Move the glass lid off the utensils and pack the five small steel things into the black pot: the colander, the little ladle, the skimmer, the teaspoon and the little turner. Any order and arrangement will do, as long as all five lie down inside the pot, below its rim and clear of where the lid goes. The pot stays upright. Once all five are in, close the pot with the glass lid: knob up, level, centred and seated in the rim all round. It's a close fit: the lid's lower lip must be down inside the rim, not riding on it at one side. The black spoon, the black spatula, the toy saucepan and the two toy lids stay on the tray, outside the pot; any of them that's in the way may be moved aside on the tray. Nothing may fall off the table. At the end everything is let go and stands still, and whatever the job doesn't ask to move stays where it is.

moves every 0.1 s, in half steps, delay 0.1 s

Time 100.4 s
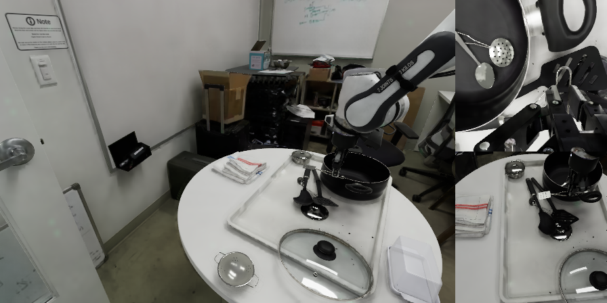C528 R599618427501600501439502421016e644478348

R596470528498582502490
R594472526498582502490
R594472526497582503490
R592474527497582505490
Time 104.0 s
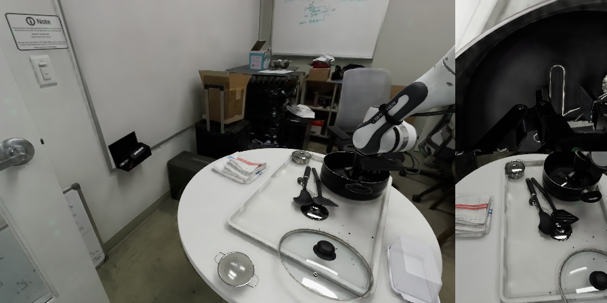C528 R632647443500600500400500505036e649502360

hold
hold
hold
hold
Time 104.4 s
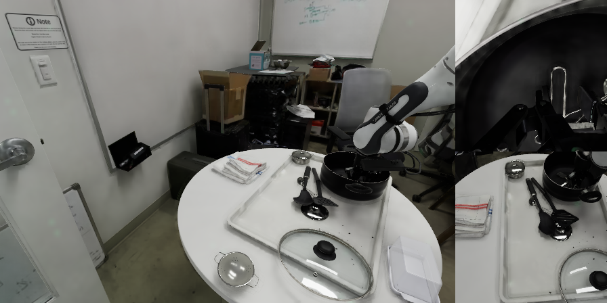C528 R632647443500600499400500505036e649501360

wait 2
R500482500
R500464500
R500422500
R500386500
R503354495
R504332489
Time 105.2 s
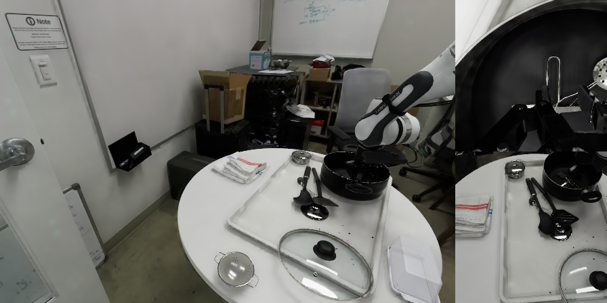C528 R632641444499600500400499505036e649497359

R489346488
R477366489500502498500
R442416496502508498500
R413460507503514497500
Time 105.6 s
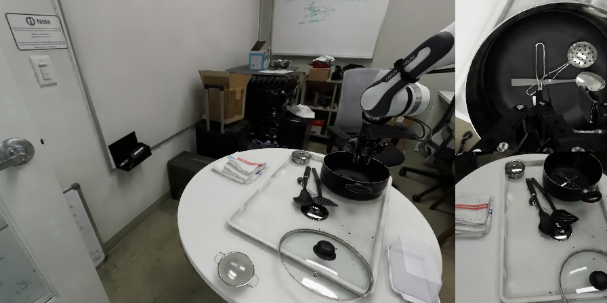C528 R628615445497600500400497505036e650480353

R378502521505520497500
R350528537508524498500
R332542554510526500500
R324552565510528500500
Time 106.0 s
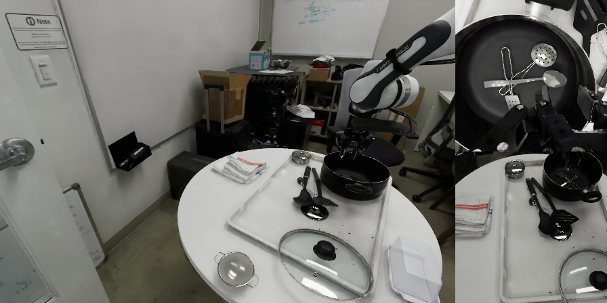C528 R611610444495600502401494513036e645480350

R327558571510528500500
R332558574511526502500
R355566565510524500500
R375572554508520498500
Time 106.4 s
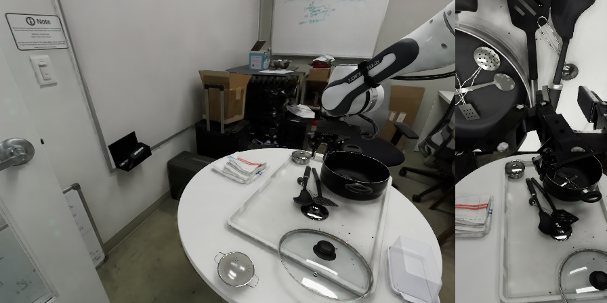C528 R587614449493600506404492525036e637494351

R415586533503516497500
R447596518501512494500
R475586510501508494500
R489570506503504493500
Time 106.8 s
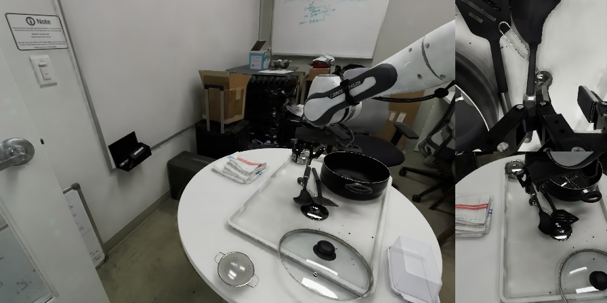C528 R575623451493600505406492532036e634512352

R494544510503504495500
R494524510503504495500
R494514510
R494510510
